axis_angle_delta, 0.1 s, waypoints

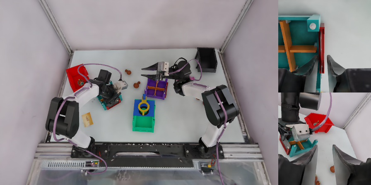R 355 13 261, 4 99 11, 88 -9 46, 26. L 286 201 61, 22 -33 -92, -82 -58 1, 15. Camera -174 13 968, 50 3 -87, 1 -100 -3

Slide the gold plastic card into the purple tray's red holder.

right rotation: -0.02 -0.33 -0.95 0.7; gripper: 2.6
left position: 0.2 -0.2 1.2; rotation: -0.81 -0.59 0.00 0.7; gripper: 1.5
